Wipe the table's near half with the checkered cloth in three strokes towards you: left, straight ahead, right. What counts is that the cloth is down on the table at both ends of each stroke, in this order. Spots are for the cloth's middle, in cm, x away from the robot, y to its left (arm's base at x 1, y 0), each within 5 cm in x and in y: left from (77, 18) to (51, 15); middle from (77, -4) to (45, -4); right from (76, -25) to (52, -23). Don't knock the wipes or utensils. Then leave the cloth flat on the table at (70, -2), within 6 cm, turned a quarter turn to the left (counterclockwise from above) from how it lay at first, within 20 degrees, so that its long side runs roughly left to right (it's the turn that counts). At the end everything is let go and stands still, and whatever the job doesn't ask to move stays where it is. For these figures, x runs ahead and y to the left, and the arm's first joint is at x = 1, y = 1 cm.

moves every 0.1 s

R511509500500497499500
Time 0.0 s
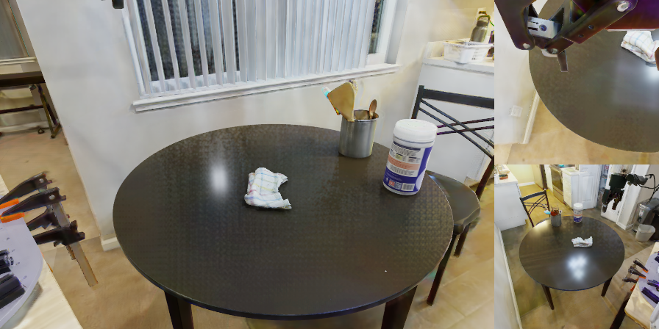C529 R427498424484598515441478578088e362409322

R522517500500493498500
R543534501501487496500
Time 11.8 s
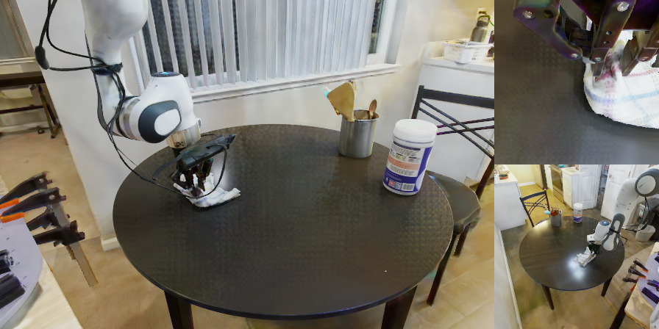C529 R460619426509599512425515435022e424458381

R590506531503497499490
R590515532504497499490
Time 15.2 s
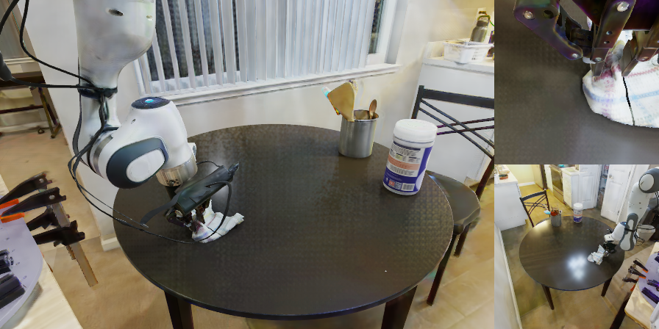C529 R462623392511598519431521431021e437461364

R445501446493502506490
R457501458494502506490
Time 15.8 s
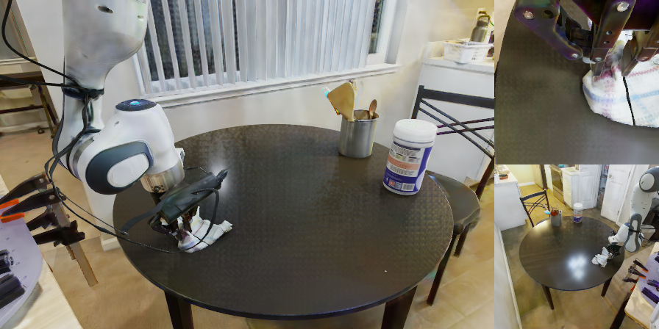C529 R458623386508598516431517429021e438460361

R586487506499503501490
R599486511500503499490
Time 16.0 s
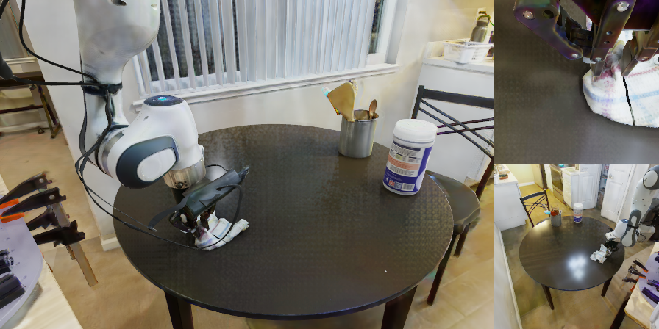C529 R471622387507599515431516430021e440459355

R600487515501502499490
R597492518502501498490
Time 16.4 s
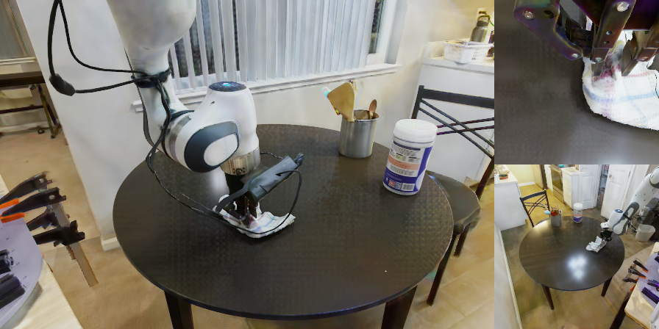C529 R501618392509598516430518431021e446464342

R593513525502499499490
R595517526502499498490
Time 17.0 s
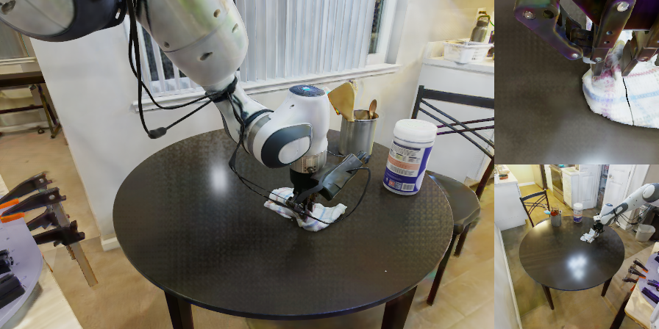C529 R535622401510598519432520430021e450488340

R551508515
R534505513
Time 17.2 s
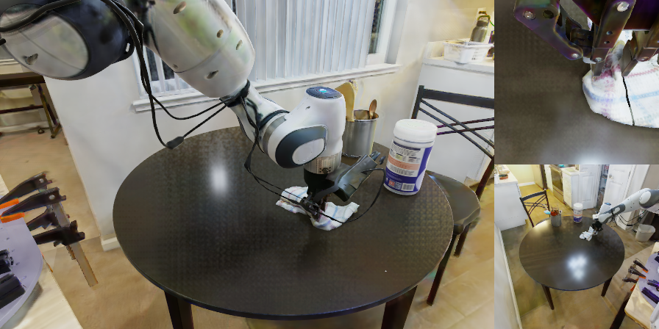C529 R544623402510597520432521430021e450497343

R509503502500498499490
R491502491499496500490
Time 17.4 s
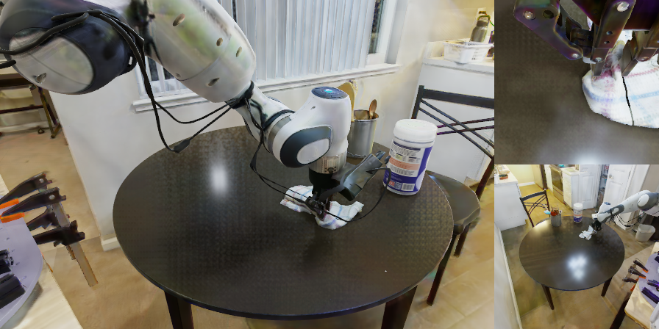C529 R547623403511597520432522430021e449502344

R468501473498493501490
R450499456497490502490
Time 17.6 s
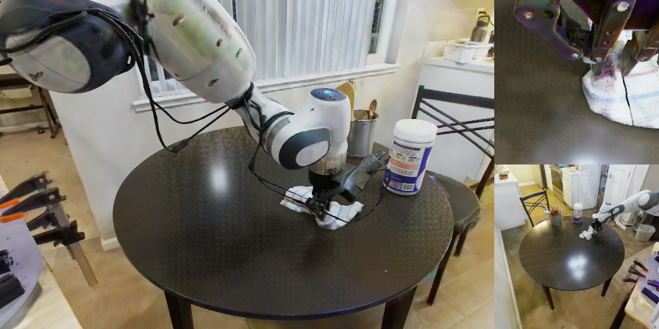C529 R546623402512597522434524429021e450500342

R432498441495487503490e506427460
R418499429493485505490e502422457
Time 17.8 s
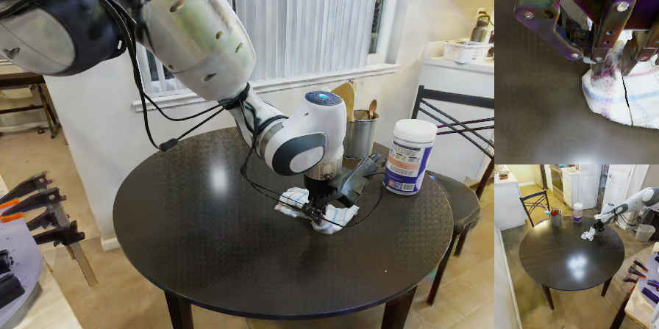C529 R542623397511597523438525426021e451494337

R410499424492485505490
R406500422492485505490
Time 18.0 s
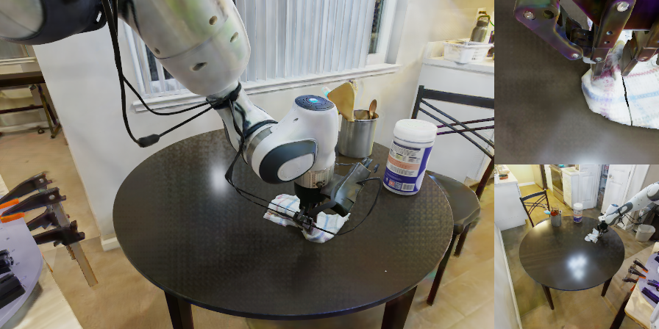C529 R534623388510597522443524421021e451486331

R405501423492486505490
R406502425492486506490
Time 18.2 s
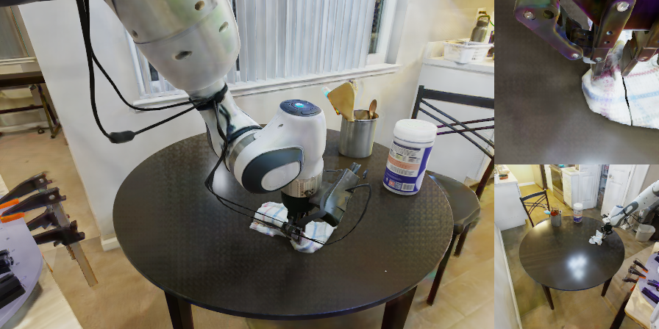C529 R525623380508597521448522418021e450480325

R416503434492488506490
R425503443492490505490
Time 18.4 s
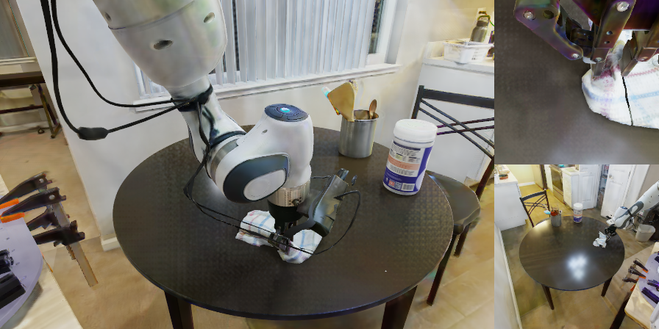C529 R517623372506598520452521415021e449475321

R440503457493493505490
R451503468494495505490
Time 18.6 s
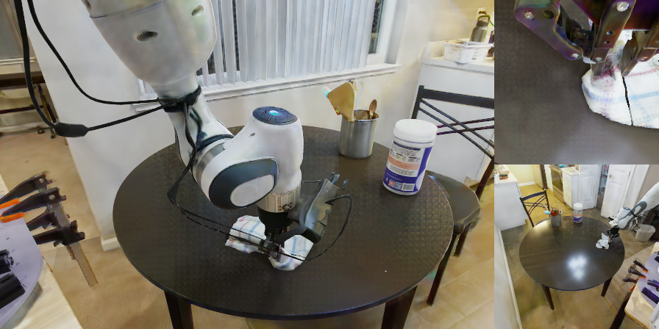C529 R512623368505598519455519413021e449472319

R461503476495497504490
R468503481495498503490
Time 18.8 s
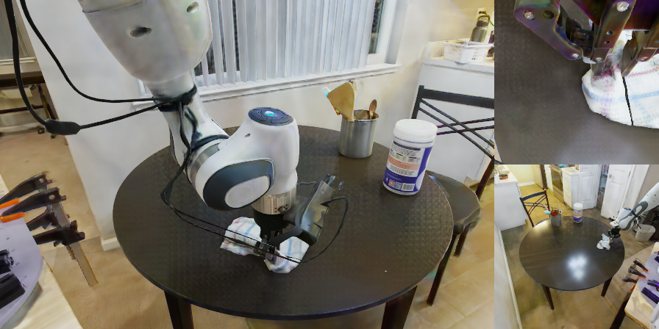C529 R510623367504598519456518412021e448471319

R472502483496498503490
R474502484496499503490
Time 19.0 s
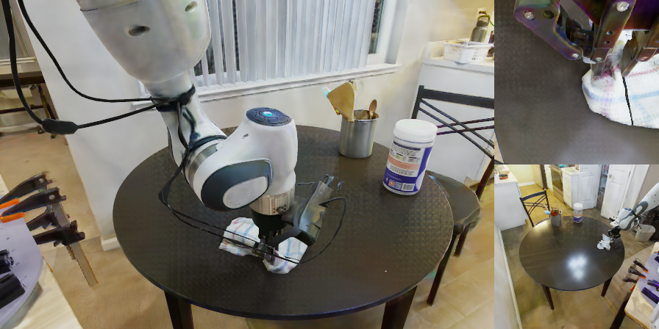C529 R510623367504598518456518412021e448471319

R475502485496499503490
R476502485496499503490
R476502485496499503490
R476502485496499503490
R476499500496496503490
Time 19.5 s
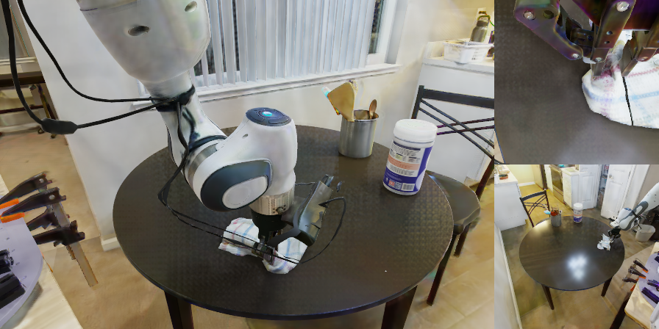C529 R509623367504598518456518412021e448471319

R476496514496494503490
R477491543496489503490
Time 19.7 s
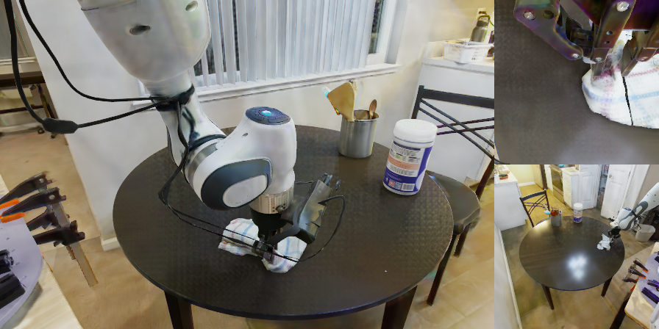C529 R509623369503598518458518411021e448470320

R478486570496485503490
R482485588496482502490
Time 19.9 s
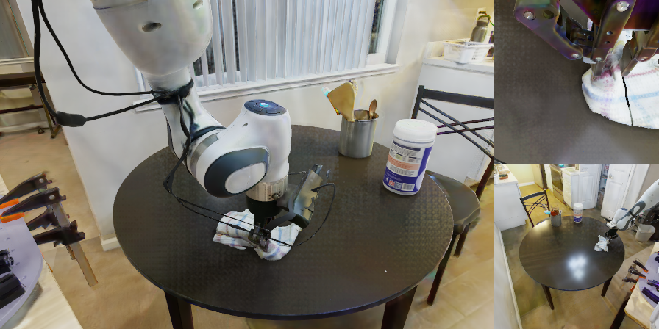C529 R505622380500598518464517408021e449470325

R491485594496481500490
R497492592496482500490
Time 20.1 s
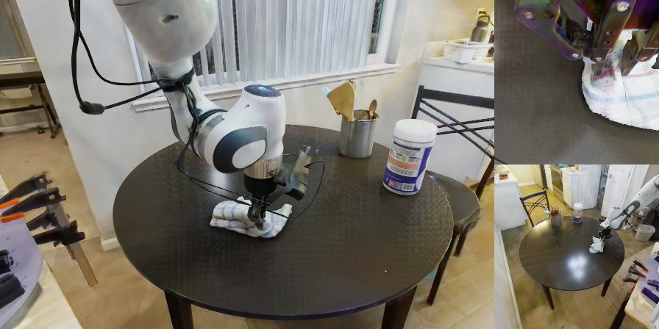C529 R504619396498598518474517405021e449471333

R501501589496483499490
R503510584497483499490
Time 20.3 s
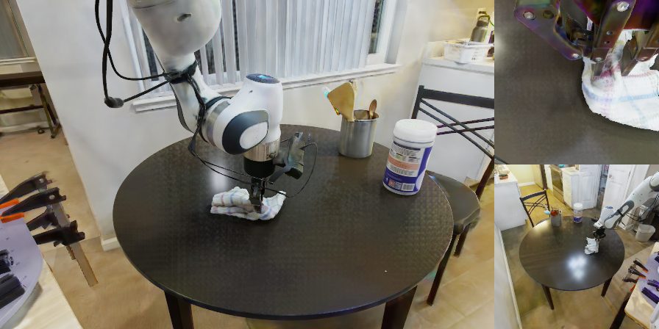C529 R503618410497599516482516403021e448473340

R504517582498484499490
R505517568498486500490
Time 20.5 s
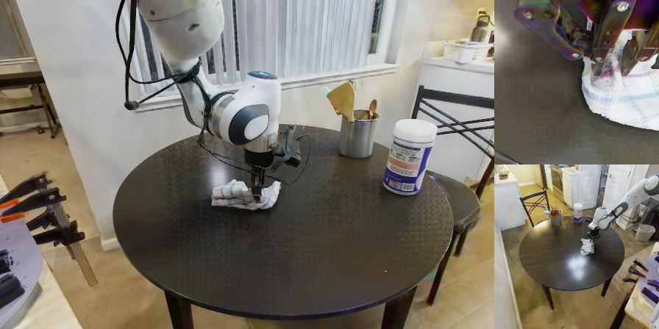C529 R503620422496599516490515402021e448478347

R506514556498489500490
R507510535498493499490
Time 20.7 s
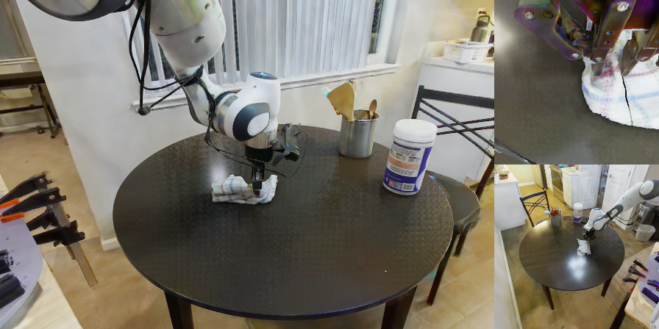C529 R503622431495599515496515401021e447484352

R507505521499495499490
R505502509
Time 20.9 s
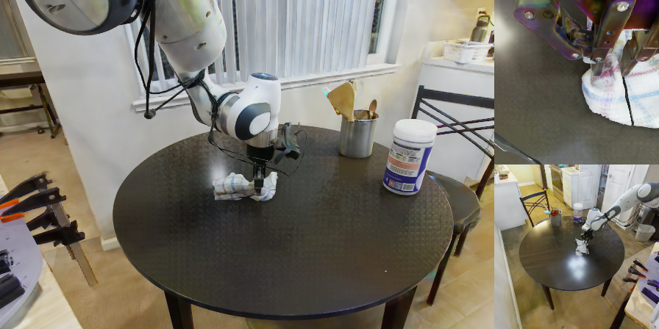C529 R504623434495599515498515401021e447487355

R503500503
hold
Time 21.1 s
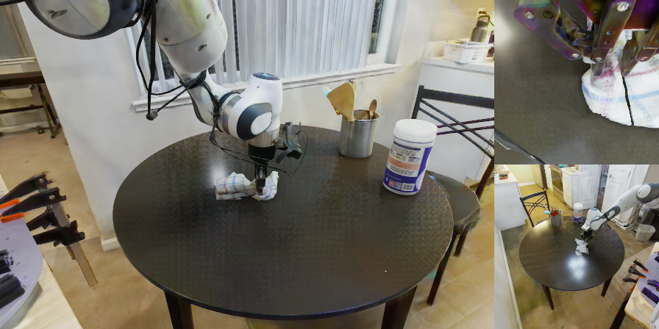C529 R505623435495599515499515401021e447487355

R498500500
R497499500
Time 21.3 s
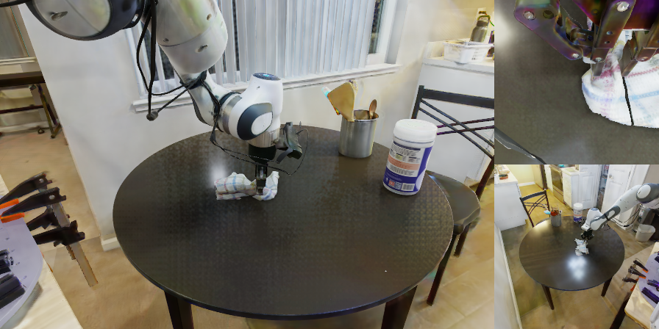C529 R505623435495599515499515401021e447488355

R497499500
R497499500
R497499500
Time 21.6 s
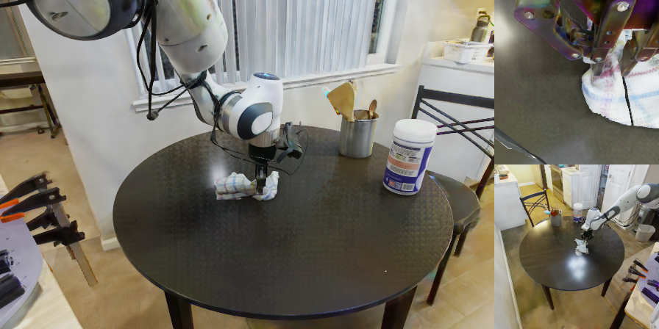C529 R505623435495599515499515401021e447488355

R497499499
R497500499
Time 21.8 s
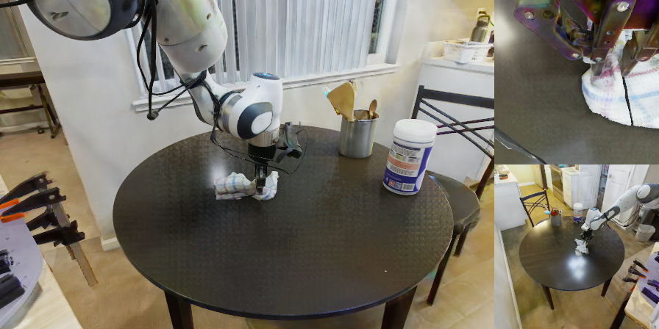C529 R505623435495599515499515401021e447488355

R498500498
R499499498
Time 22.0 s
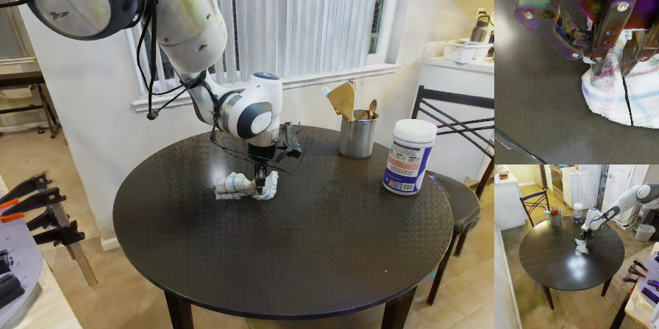C529 R504623435495599514500514401021e447488355

R499499498
R499499498
R499499498
R499499498
R499499497
R499499497
R499499497
R499499497
R499499498
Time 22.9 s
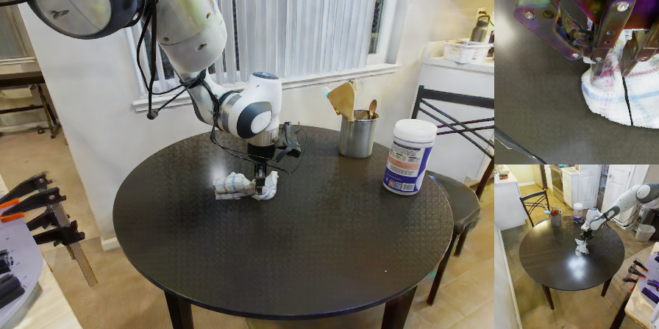C529 R504623435495599514500514401021e447487356

R500499498
hold
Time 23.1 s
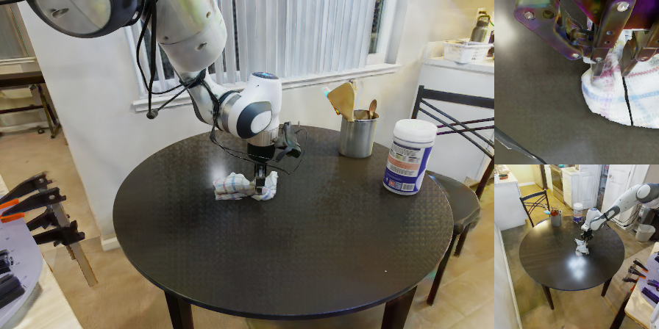C529 R504623435495599514500514401021e447487356

hold
hold
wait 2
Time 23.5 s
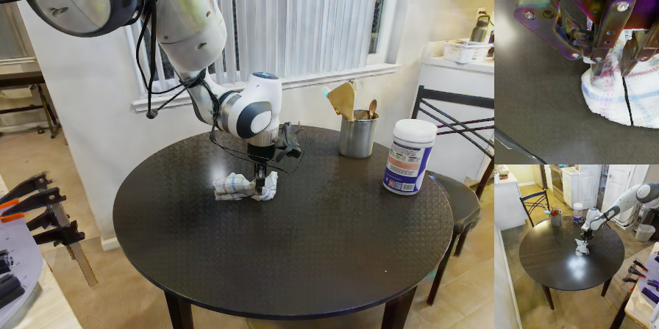C529 R504623434495599514500514401021e447487356

R500499501500501500524
R500498500500501500524
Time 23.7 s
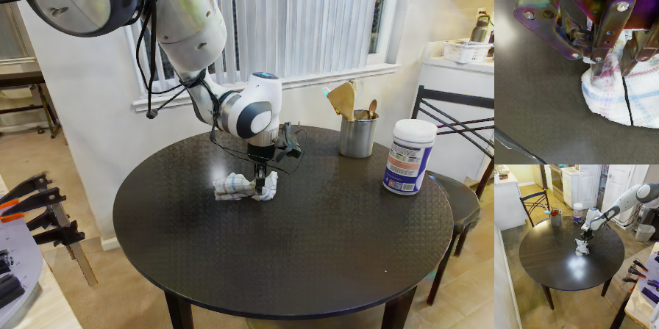C529 R504623434495599514500514401025e447487355

R500496500500501500532
R500494501500501500523
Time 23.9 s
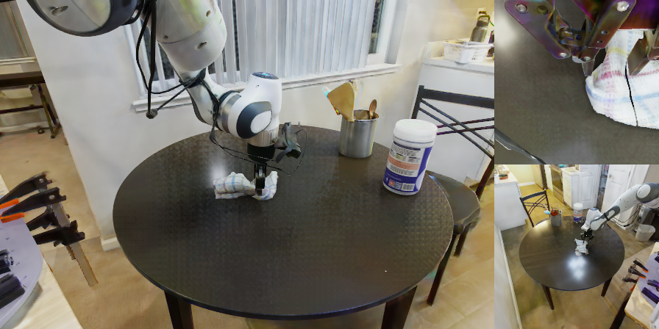C529 R504623434495599513500513401044e447487355

R501482500500501500540
R502470498501500500540
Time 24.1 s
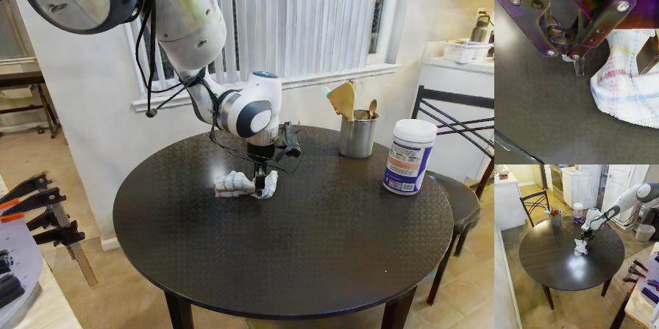C529 R504622434495599513499513401061e447486355

R503447494501500500531
R503429491501500501522
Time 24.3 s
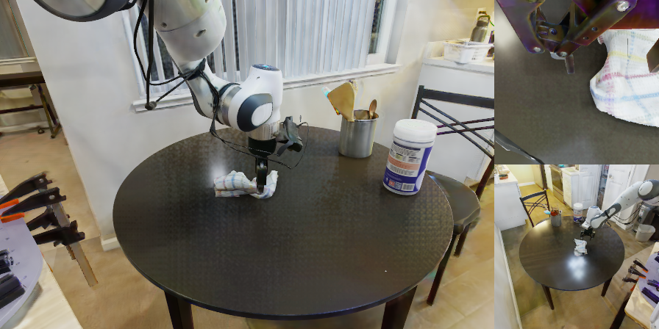C529 R506616433496599514499514401080e447481354

R501419489500500501513
R499416488
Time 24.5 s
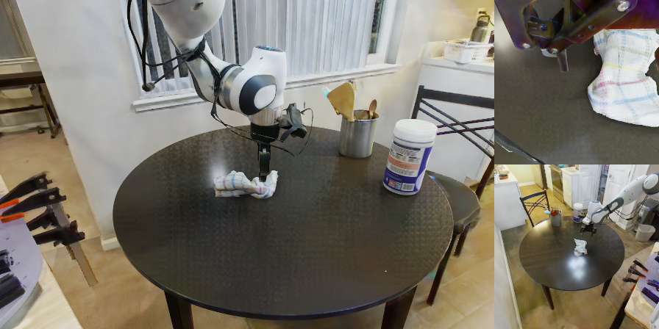C529 R507605432496599514498514401088e446473351

R496430490
R494446492
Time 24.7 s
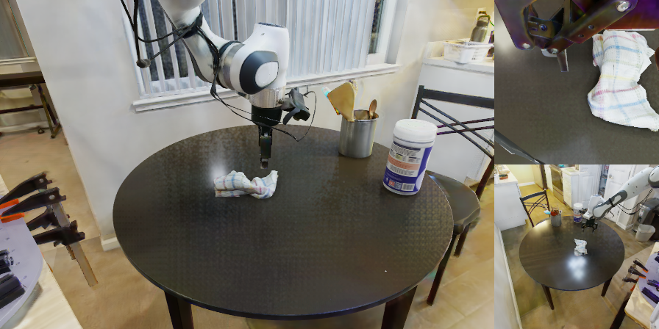C529 R508596431496599513498513401088e445467349

R493468496
R494484500
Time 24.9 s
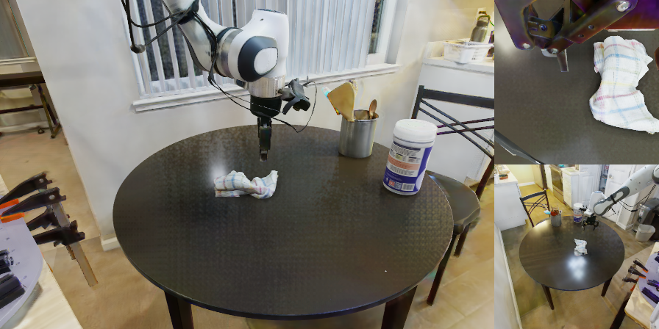C529 R507589429496599512498512401088e444461347

R495493503
R497497505
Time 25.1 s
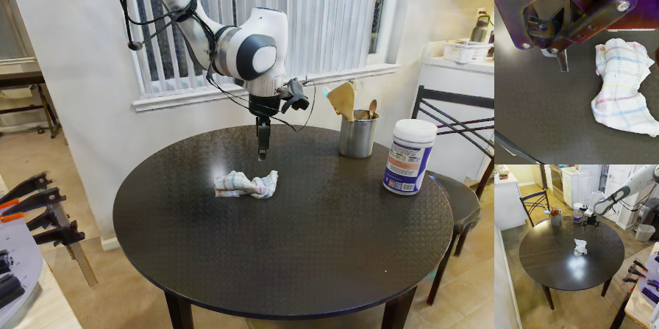C529 R506589428495599512499512401088e443460347

R499496506
R501495506
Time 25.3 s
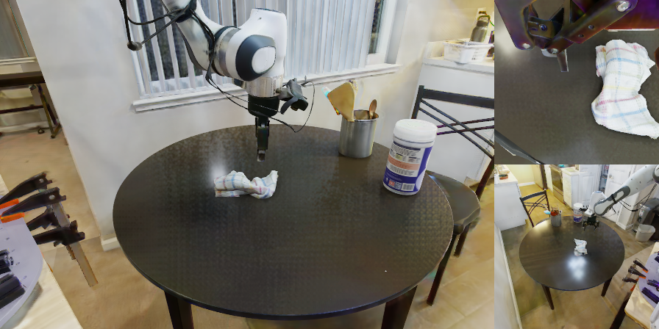C529 R506589429495599512499512401088e443460347

R502495506
R502496504
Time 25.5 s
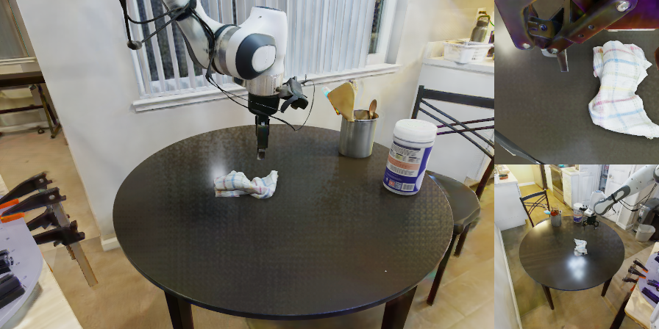C529 R506588429495599513498513401088e443460346

R502499502
hold
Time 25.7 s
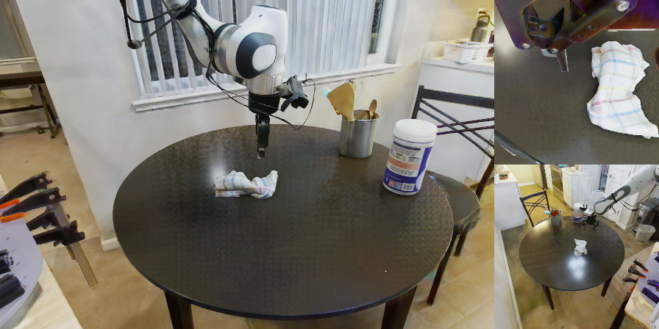C529 R506588430495599514498513401088e443460346

hold
hold
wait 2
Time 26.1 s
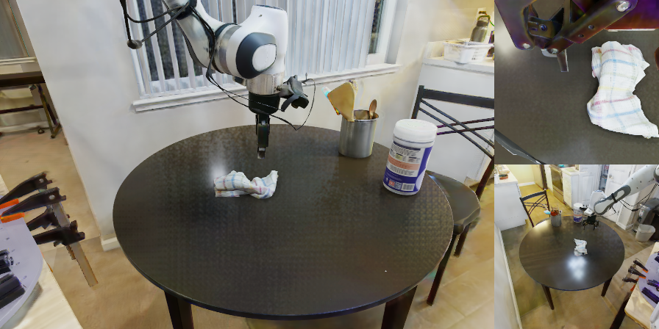C529 R506588430495599514499514401088e443460346

hold
hold
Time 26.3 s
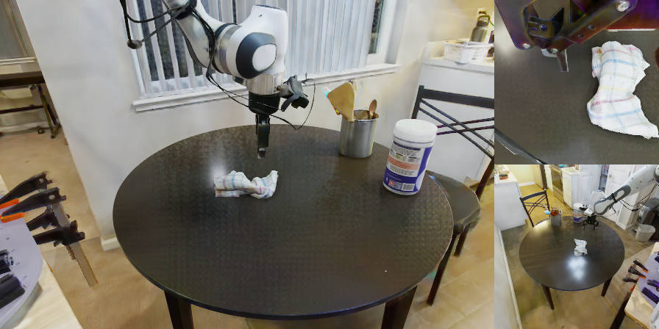C529 R506588430495599514499514401088e443460346

hold
hold
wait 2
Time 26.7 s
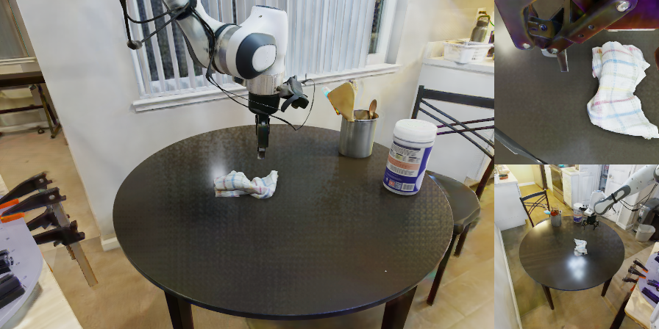C529 R506588430495599514499514401088e443460346

hold
hold
